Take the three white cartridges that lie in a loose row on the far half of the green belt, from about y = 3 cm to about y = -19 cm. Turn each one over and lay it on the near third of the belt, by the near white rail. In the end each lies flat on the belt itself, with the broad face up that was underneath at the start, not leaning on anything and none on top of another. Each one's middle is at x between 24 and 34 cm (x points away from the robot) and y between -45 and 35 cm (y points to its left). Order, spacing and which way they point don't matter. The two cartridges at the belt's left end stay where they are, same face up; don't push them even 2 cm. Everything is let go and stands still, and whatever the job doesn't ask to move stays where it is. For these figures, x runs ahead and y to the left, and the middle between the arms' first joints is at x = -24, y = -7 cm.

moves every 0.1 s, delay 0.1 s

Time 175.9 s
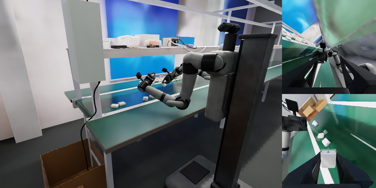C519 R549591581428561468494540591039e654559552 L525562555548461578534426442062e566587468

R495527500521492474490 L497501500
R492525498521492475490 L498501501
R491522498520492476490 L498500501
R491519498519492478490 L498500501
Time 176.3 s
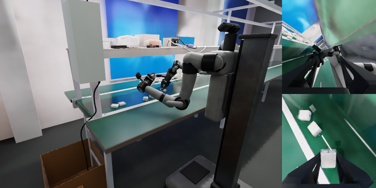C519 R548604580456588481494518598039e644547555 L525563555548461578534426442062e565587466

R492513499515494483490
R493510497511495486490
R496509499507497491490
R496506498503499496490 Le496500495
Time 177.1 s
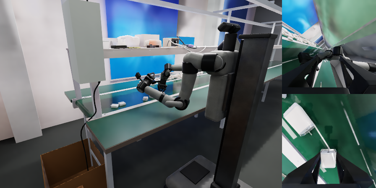C519 R546612579481598498488500599039e627540552 L524562555547461579535426442062e565587466

hold
hold
hold
hold
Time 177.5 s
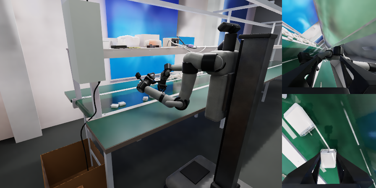C519 R545612579482598498488500599039e627540552 L524562555548461579535426442062e565587465

hold
hold
R500500500500500500524
R500500500500500500524
R500500500500500500521
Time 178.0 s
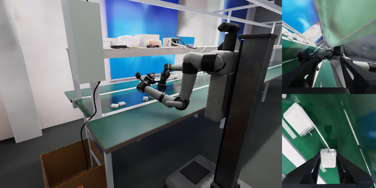C519 R545612579482598498488499599049e627540552 L525562555548461579535426442062e564587465

hold
hold
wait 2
R501496500
R501492500
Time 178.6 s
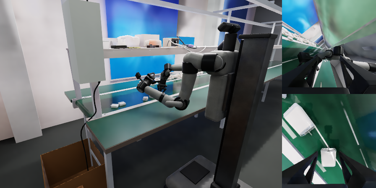C519 R546612579482598498488499599061e628540552 L525562555548461579535426442062e564587465

R504485501499500508500
R506479501498499516500
R514483505497501522500
R519489506497502525500
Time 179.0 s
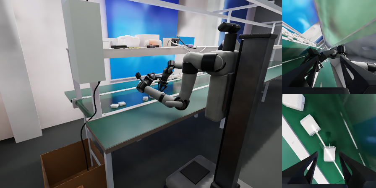C519 R545603579467594497487498599061e638542555 L525562555548461579535426442062e564587465

R520494503496501521500
R517496500496501516500
R509495500498501511500
R505495500499500507500
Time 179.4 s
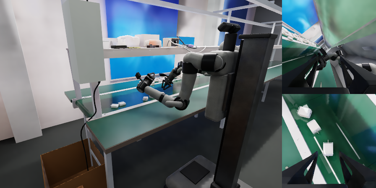C519 R552599581442581495489498599061e658552555 L524562555548461579535426442062e564587465

R502497499499500504500
R500497500
R499498500
R499498499
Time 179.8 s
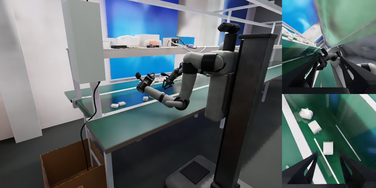C519 R553598580440580494488499599061e660554554 L524562555548461579535426442062e564587465

R499498499
R499498499
hold
hold
hold
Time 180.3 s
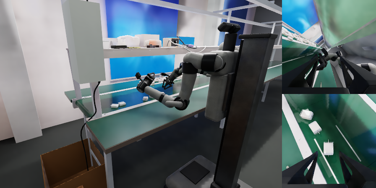C519 R552598580439579494489499599061e661554554 L524562555548461579535426442062e564587465

hold
hold
hold
hold
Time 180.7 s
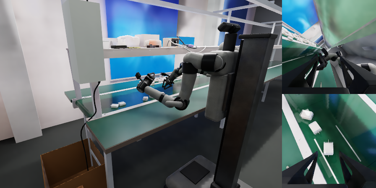C519 R552598580439579494489499599061e661554554 L524562555548461579535426442062e564587465

hold
hold
hold
hold
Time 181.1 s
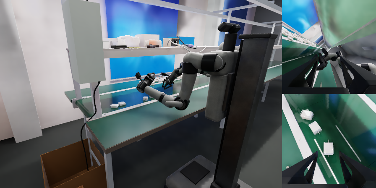C519 R552598580439579494489499599061e661554554 L524562555548461579535426442062e564587465

hold
hold
hold
hold
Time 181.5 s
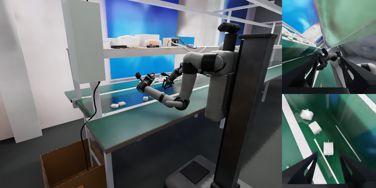C519 R552598580439579494489499599061e661554554 L524562555548461579535426442062e564587465

done
